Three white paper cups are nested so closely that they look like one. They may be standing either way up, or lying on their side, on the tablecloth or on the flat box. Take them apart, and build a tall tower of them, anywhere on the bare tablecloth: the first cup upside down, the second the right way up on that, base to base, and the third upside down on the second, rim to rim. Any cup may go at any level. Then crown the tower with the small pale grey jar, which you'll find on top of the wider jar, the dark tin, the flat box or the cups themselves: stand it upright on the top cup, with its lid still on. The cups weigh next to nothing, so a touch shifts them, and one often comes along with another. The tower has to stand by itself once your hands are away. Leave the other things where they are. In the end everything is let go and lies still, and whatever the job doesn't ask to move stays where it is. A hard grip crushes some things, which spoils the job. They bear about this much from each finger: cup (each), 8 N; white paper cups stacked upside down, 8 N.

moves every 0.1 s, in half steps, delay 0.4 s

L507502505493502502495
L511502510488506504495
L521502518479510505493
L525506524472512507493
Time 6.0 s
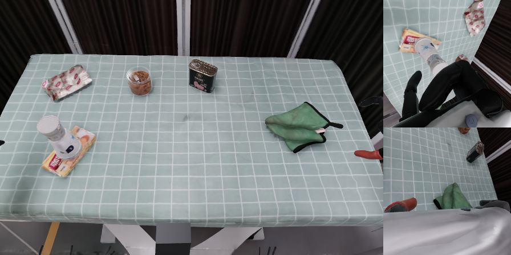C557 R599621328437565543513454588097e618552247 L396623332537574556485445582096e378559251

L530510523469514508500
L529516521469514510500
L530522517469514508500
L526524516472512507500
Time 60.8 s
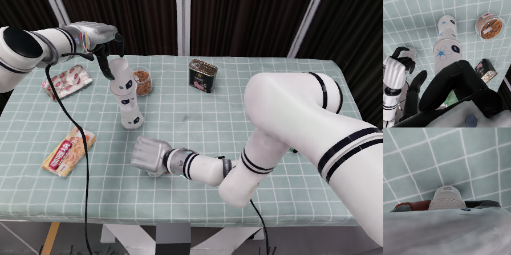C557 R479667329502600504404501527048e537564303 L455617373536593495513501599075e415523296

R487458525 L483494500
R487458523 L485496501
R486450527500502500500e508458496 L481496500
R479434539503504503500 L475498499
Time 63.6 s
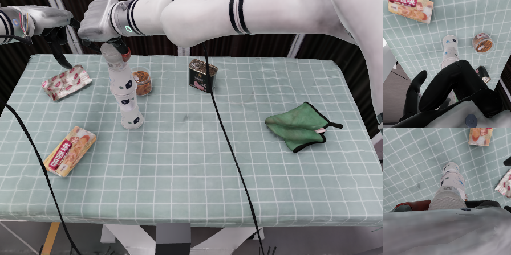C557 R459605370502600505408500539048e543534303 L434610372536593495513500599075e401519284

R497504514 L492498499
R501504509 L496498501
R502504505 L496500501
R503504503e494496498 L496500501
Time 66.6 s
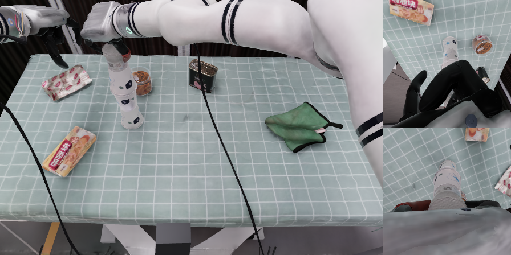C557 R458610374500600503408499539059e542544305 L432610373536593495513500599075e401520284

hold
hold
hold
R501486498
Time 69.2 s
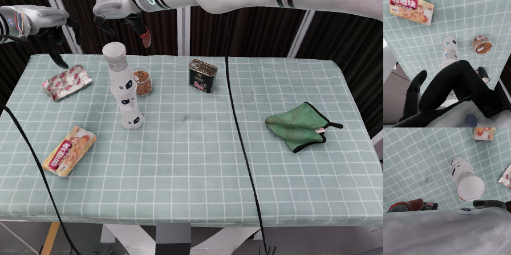C557 R469594371500600503408499539078e555529302 L432610373536593495513500599076e401520284

hold
hold
hold
hold
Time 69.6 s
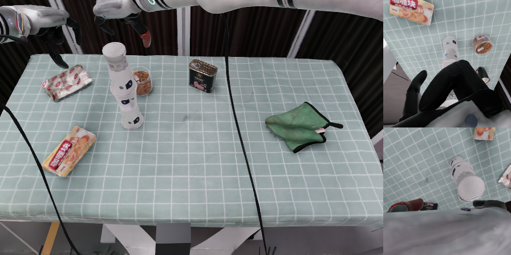C557 R470594371500600503408499539078e555529302 L432610373536593495513500599076e401520284

hold
hold
hold
hold
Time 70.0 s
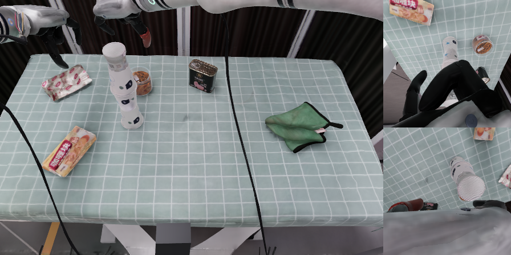C557 R470594371500600503408499539078e555529302 L432610373536593495513500599076e401520284

done
